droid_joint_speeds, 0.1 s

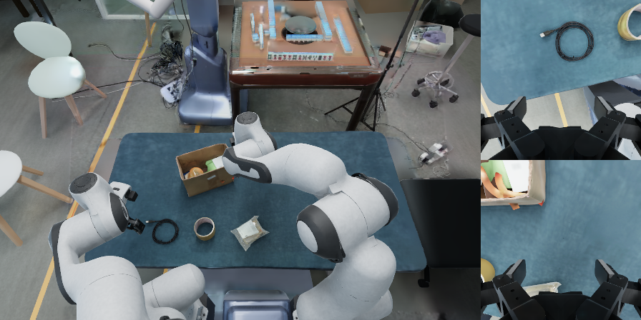R joints 14 11 15 -120 -3 129 -36, 502 18 187, -2 0 -100, 36 -93 0, 85. L joints 30 -47 8 -165 7 118 1, 229 431 249, 0 1 -100, -22 -97 -1, 85. Camera -101 7 1182, 56 4 -83, 3 -100 -2

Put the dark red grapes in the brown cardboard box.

[-0.22, -0.31, -0.19, -0.59, 0.08, 0.27, -0.43, 0.00, 0.00, 0.00, 0.00, 0.00, 0.00, 0.00, 0.00, 0.00]
